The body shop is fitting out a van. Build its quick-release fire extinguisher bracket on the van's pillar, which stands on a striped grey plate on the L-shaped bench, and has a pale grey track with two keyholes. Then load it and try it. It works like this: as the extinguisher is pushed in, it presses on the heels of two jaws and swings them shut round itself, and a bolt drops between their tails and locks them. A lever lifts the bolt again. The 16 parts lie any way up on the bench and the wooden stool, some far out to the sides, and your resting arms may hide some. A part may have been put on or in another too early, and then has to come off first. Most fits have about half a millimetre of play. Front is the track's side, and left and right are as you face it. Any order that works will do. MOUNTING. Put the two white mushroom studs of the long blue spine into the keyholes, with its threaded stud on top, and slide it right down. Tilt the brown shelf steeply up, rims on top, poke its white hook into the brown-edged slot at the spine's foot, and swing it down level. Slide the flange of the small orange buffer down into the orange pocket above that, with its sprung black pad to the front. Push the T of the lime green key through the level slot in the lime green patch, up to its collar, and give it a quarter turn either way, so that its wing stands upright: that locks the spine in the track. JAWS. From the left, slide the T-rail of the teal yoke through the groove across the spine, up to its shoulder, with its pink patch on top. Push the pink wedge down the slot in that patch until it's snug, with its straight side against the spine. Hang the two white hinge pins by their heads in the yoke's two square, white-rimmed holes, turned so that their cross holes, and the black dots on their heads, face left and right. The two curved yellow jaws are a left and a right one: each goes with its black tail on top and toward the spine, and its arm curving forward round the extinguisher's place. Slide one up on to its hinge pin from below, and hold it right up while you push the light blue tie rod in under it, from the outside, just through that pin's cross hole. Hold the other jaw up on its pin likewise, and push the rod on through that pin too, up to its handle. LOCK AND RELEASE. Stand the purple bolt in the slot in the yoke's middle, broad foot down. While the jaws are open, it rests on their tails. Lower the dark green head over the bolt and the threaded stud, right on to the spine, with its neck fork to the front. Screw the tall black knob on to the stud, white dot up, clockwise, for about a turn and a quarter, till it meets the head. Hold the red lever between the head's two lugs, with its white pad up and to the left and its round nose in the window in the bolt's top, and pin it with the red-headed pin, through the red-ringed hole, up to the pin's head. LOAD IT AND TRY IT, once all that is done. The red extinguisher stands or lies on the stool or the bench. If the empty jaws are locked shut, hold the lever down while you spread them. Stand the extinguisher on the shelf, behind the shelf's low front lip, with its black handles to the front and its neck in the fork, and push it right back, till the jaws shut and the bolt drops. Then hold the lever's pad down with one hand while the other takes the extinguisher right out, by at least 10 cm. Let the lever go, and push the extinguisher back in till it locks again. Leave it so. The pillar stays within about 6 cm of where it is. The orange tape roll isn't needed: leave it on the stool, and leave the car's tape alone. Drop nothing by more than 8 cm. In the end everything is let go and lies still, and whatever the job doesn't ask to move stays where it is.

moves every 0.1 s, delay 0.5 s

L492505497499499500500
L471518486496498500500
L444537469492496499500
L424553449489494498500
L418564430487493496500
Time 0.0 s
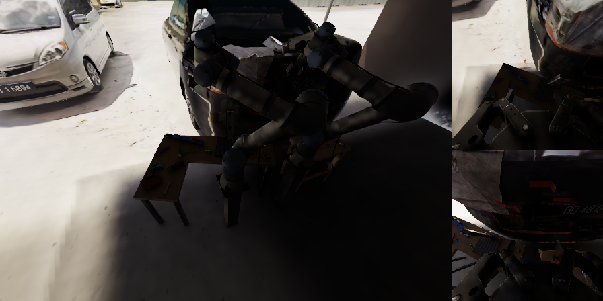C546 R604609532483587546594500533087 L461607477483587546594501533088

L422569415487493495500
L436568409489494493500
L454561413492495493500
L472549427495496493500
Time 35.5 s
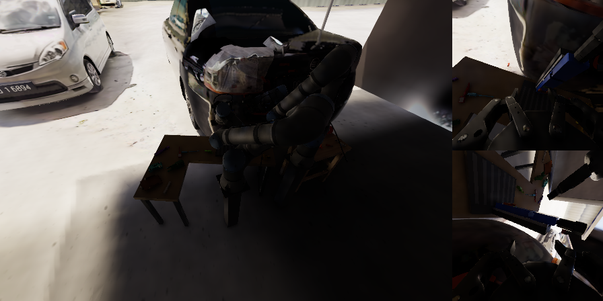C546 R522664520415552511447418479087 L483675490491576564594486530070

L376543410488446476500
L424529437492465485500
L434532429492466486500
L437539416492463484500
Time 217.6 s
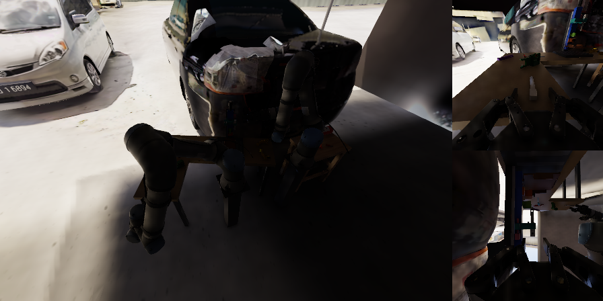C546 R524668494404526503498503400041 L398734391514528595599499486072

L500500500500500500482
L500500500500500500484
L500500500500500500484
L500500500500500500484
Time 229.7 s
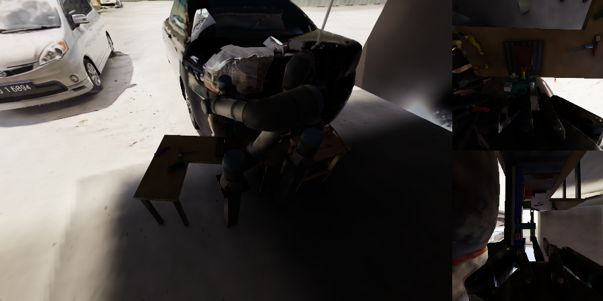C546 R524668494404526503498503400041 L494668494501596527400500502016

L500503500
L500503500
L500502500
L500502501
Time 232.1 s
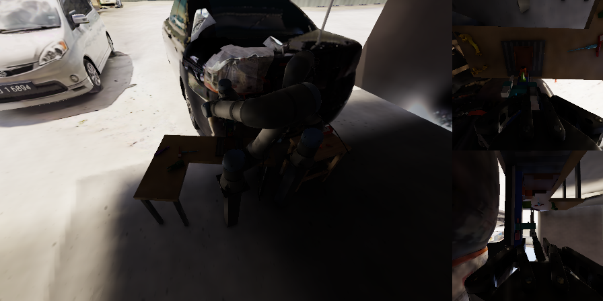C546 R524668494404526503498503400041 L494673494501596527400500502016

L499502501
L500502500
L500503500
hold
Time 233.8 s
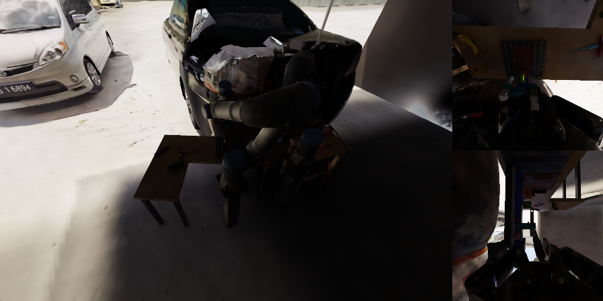C546 R524668494404526503498503400041 L494675494501596527400500502016

L500500501500500500517
L500500500500500499505
hold
hold
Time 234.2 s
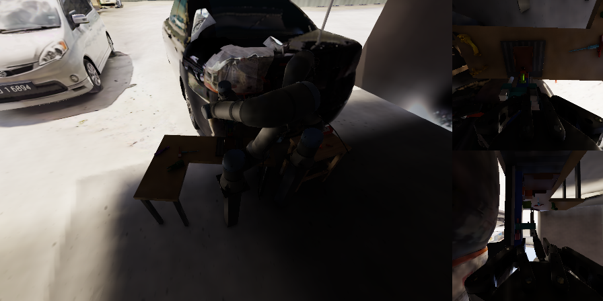C546 R524668494404526503498503400041 L494675494501596527400500502020

hold
hold
hold
hold
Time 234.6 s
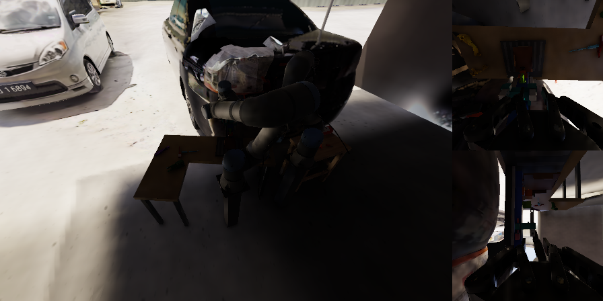C546 R524668494404526503498503400041 L494675494501596527400500502042

hold
L500487497
L500474493
L500463490
L499463489
L499476493
L500490497
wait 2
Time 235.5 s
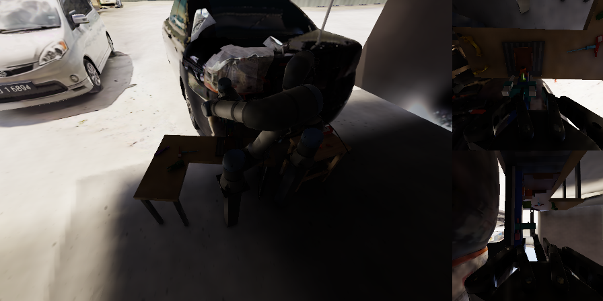C546 R524668494404526503498503400041 L494670492501596527400500502042

hold
hold
R501499502
R503495507497503500500
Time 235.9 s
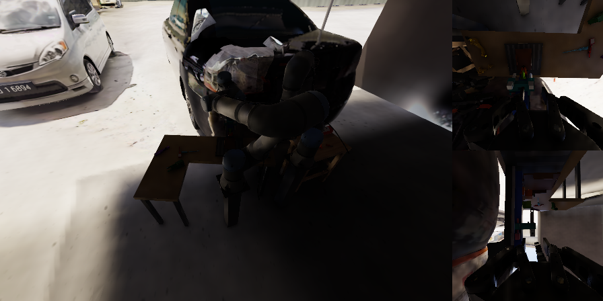C546 R524668494404526503498503400041 L494662490501596527400500502042

R506489514493506500500
R510481522489509501500
R515476528485512501500
R520471532482514502500
R526467534479516502500
R532463536477518503500
R538460535476520504500
R544459532475521506500
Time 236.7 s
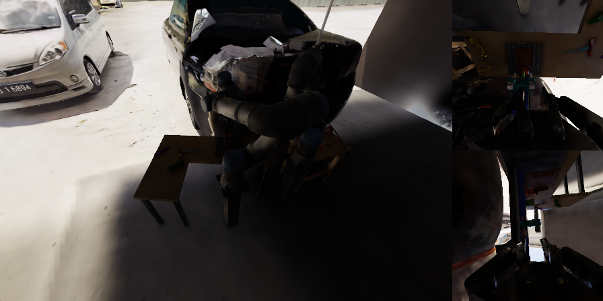C546 R526664500404527508490493401041 L494662490501596527400500502042

R549459528475521507500
R552459523474521508500
R554460517475521509500
R554463511476521510500
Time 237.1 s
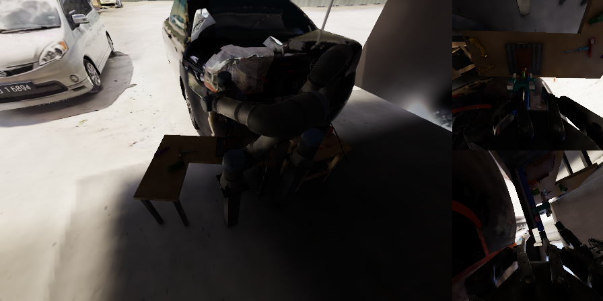C546 R536653512406528520471467410041 L494662490501596527400500502042

R553466505478520510500
R550470500480519510500
R546474496483517509500
R540480494485514509500
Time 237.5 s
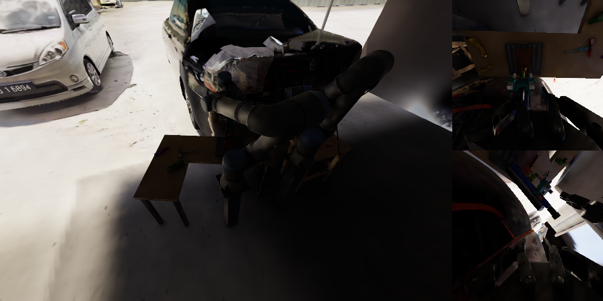C546 R554638522411530535454438436041 L494662490501596527400500502042

R532484493488512507500
R524488493491509506500
R514492495495506504500
R507496499498502502500
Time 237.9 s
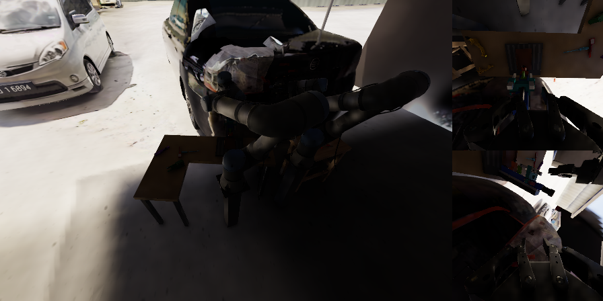C546 R575626524419531550451417472041 L494662490501596527400500502042

hold
hold
hold
hold
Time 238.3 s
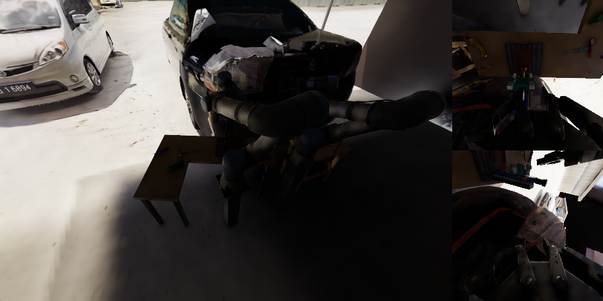C546 R584622522423532555455412488042 L494662490501596527400500502042

hold
L502500501500497499500
L505499501500493498500
L509498502500489496500
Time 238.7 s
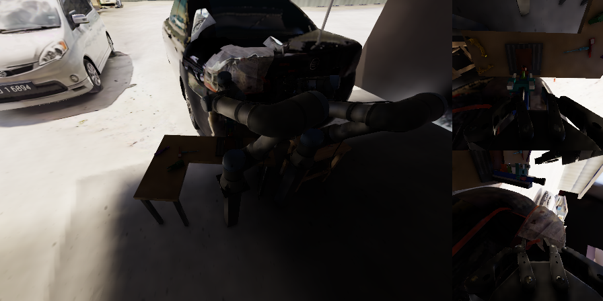C546 R585621521423532555456411489042 L494662490501596527400500502042

L511497502500486495500
L514496503500484493500
L516496503500481492500
L518496503500480491500
L519496502499478491500
L520496502499477491500
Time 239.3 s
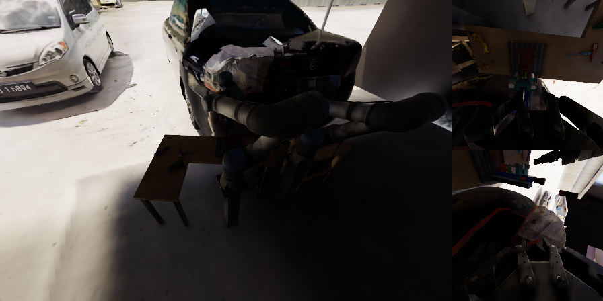C546 R585621521423532555456411489042 L496662490502596527400504492042

L521495502498476490500
L521496501498476490500
L521495501498476490500
L520496500498477491500
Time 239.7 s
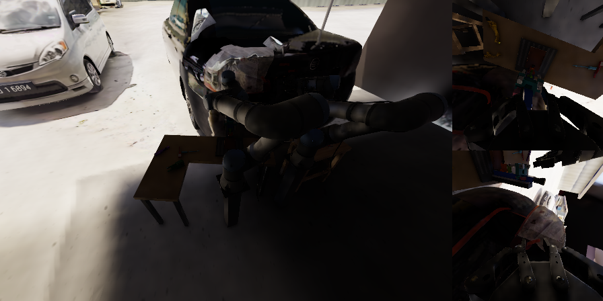C546 R585621521423532555456411489042 L502661491505596527406514469042

L519495500498478491500
L518496500498480492500
L516496500498482492500
L514496500498485494500
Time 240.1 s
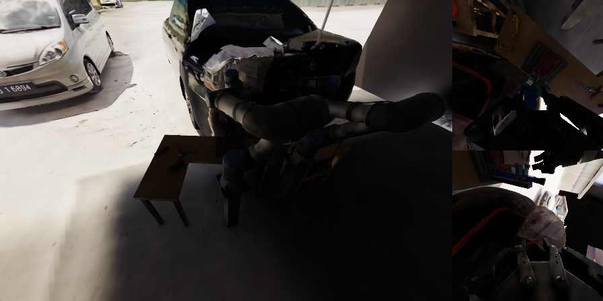C546 R585621521423532555456411489042 L510660492509596527422523442042

L511496499498487495500
L509497499498491496500
L505498500499494497500
L503498501
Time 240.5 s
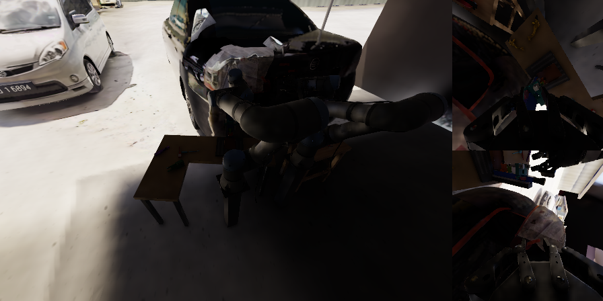C546 R585621521423532555456411489042 L516659492512596527443529423042

hold
hold
hold
hold
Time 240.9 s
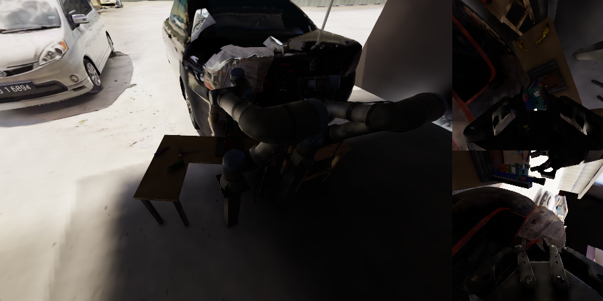C546 R585621521423532555456411489042 L520658491514596526458530414042

L500501501
L501504504500498499500
L504509508499495498500
L507515512498492497500
L510520515497489496500
L512526517497487495500
L515530518497485494500
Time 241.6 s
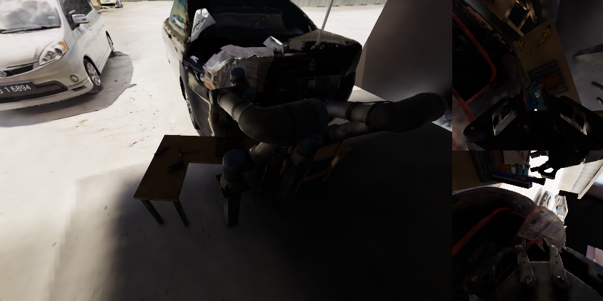C546 R585621521423532555456411489042 L521658492514595527459530414042

L518534518496484493500
L522537518496482493500
L525540516495481492500
L527543514495480492500
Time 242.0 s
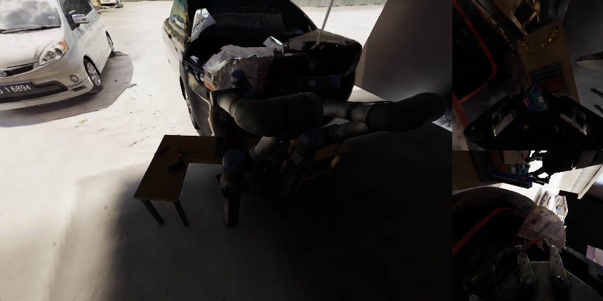C546 R585621521423532555456411489042 L523663496515595526470530409042

L529545511494480492500
L531547508494479492500
L532547505494479492500
L532546501493480492500
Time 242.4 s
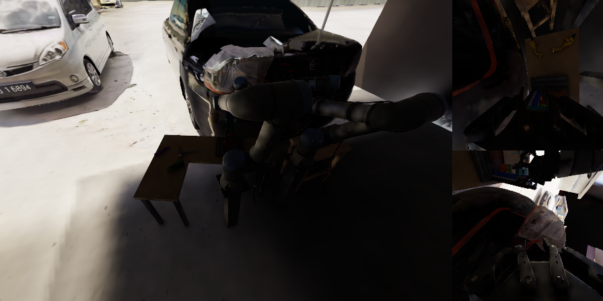C546 R585621521423532555456411489042 L530675503518595525492527404042

L532544498493481493500
L531542495493482494500
L529540492494482494500
L526536490495484495500
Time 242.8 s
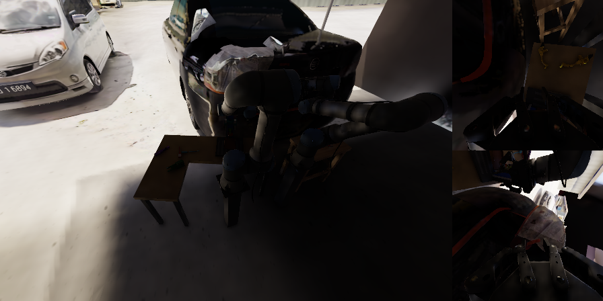C546 R585621521423532555456411489042 L541691507521595524520520404042

L523532489495485495500
L520527490495488496500
L515523491496490496500
L512517493497493497500
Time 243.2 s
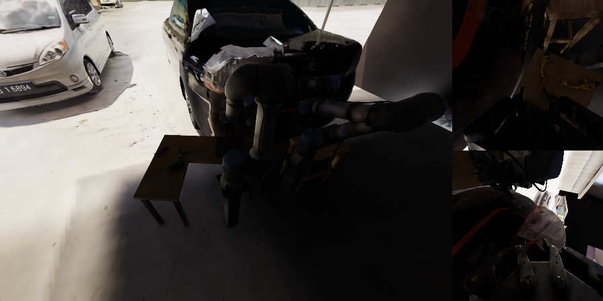C546 R585621521423532555456411489042 L552707507524595522544509411042

L507510495498496499500
L504504497
hold
hold
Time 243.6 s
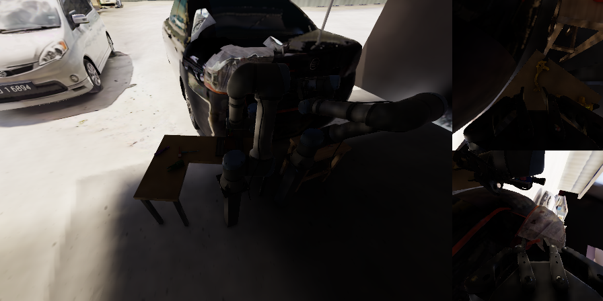C546 R585621521423532555456411489042 L560718504526594520559501420042

hold
hold
L504514503
L511539508499499499500
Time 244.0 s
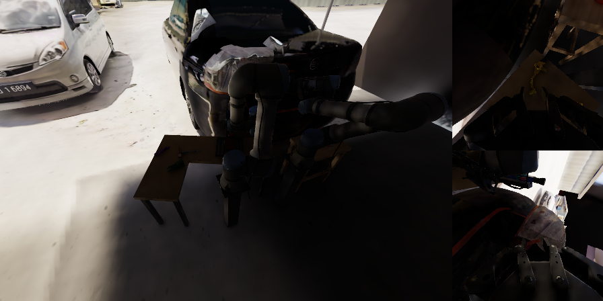C546 R585621521423532555456411489042 L563722502526595520563499423042

L514550510
L509533506
L503510502
hold
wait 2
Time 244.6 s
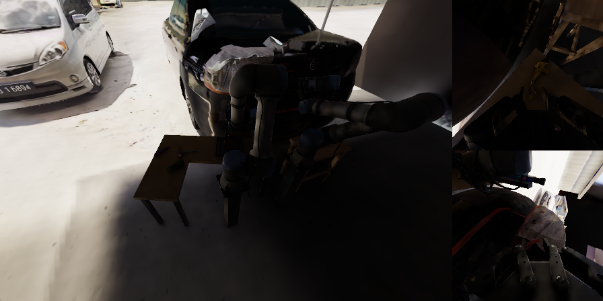C546 R585621521423532555456411489042 L565730504526595519564498423042

L500499501500500500460
L500499501500500500460
L500499500500500500460
L500500500500500500475
L500500500500500500491
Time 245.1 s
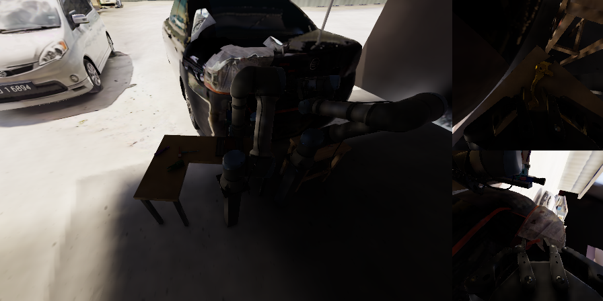C546 R585621521423532555456411489042 L566735504527595519564497423042

L500500500500500500492
L500500500500500500492
hold
hold
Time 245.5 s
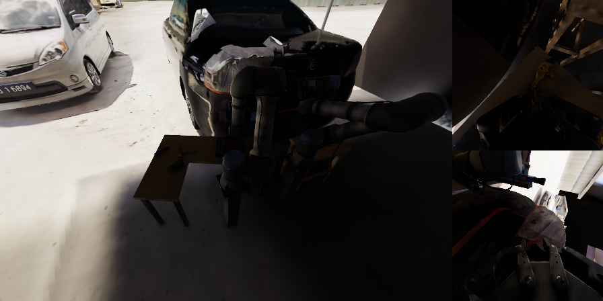C546 R585621521423532555456411489042 L566735504527595519564497423009

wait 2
L500487500
L500475501
L500466501
L500467500
L500478500
L500490500
hold
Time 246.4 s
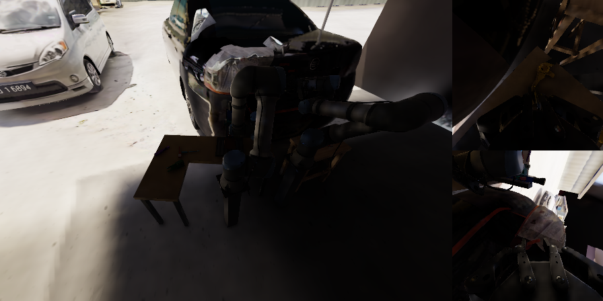C546 R585621521423532555456411489042 L566731505527595519564497423009

hold
L491479500500497499492
L482457500500494499492
L475440499500491499492
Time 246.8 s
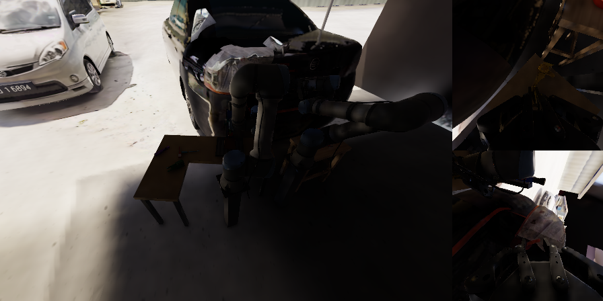C546 R585621521423532555456411489042 L566723505527595519564497423009

L476441498500491500492
L475441498500492500492
L475440500500492500492
L475440500500492500492
L475440499500491500492
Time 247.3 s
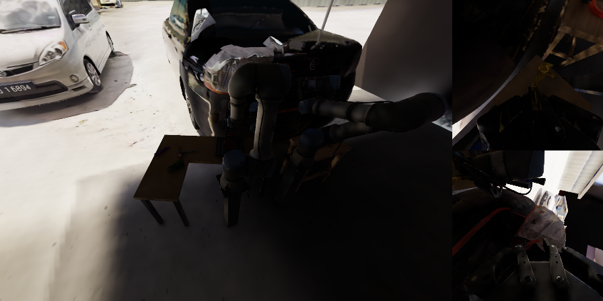C546 R585621521423532555456411489042 L562713505527594520567497426009

L475440499500492500492
L475440499500492500492
L475440500500492500492
L475441499500492500492
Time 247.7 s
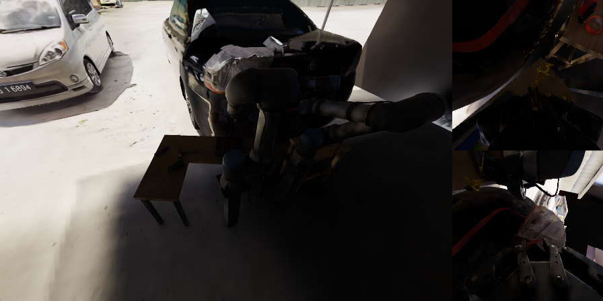C546 R585621521423532555456411489042 L552689504524594523576496435009

L475441499500492500492
L475441499500492500492
L474441499500491500492
L474441499500491500492
